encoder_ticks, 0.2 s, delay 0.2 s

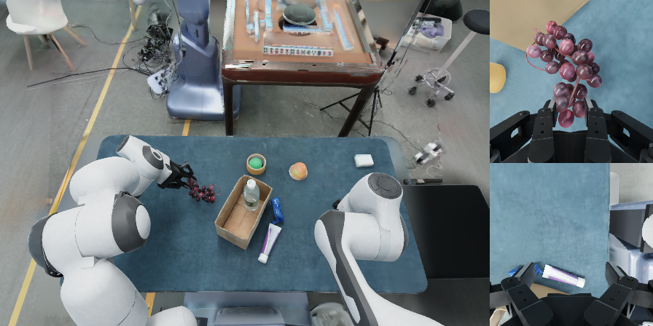R joints 1 -40 -1 -154 0 113 46, 326 -246 303, -2 1 -100, -100 1 2, 85. L joints 28 27 -15 -118 -36 129 139, 558 274 91, 1 -57 -82, -60 65 -46, 30. Camera 71 35 1136, 50 1 -87, 7 -100 3
2058,1589,2039,291,2051,3335,2570,85,2363,2353,1876,705,1636,3519,3629,30

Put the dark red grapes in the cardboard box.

2058,1589,2039,291,2051,3335,2570,85,2235,2068,1891,622,1906,3477,3130,0
